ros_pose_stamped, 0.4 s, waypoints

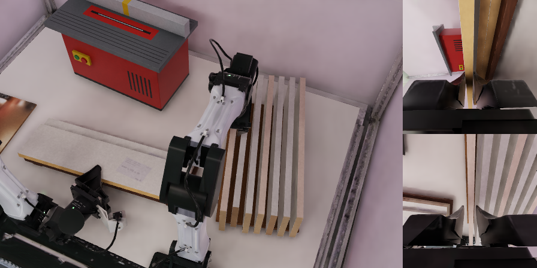R 354 -304 151, 42 7 -90, 19 -98 1, 26. L 159 -7 77, 96 -26 -12, -13 0 -99, 15. Camera -309 -439 1073, 55 18 -82, 31 -95 0
right_pose: {position: {x: 0.3543, y: -0.3036, z: 0.1506}, orientation: {x: -0.971, y: -0.092, z: -0.219, w: 0.015}}
right_gripper: {position: 0.0256}
left_pose: {position: {x: 0.1589, y: -0.0074, z: 0.0769}, orientation: {x: -0.466, y: 0.587, z: -0.531, w: 0.395}}
left_gripper: {position: 0.0154}

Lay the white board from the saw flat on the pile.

right_pose: {position: {x: 0.3544, y: -0.3035, z: 0.1507}, orientation: {x: -0.971, y: -0.092, z: -0.219, w: 0.015}}
right_gripper: {position: 0.0247}
left_pose: {position: {x: 0.1591, y: -0.0080, z: 0.0722}, orientation: {x: -0.465, y: 0.589, z: -0.531, w: 0.395}}
left_gripper: {position: 0.0525}
